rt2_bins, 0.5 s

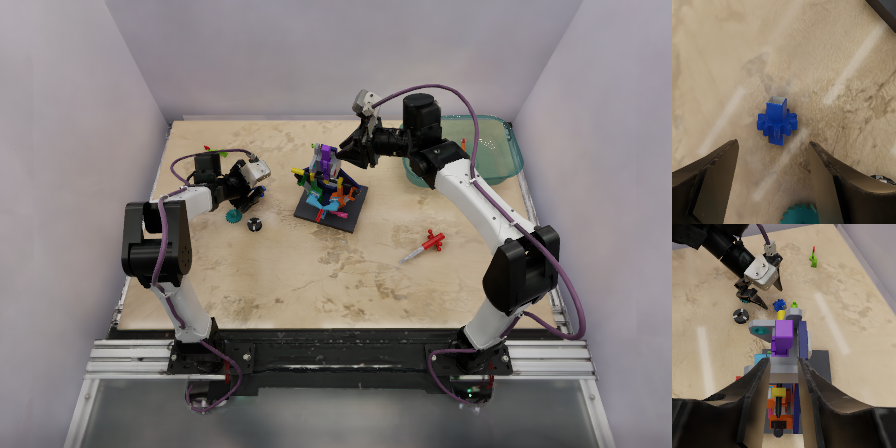R 398 -3 297, 30 92 -25, 95 -31 3, 25. L 456 255 44, 58 -50 -64, -78 -57 -26, 58. Camera -155 12 954, 48 0 -87, 0 -100 0

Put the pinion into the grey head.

0 128 128 128 128 128 128 182 133 123 120 128 129 129 116
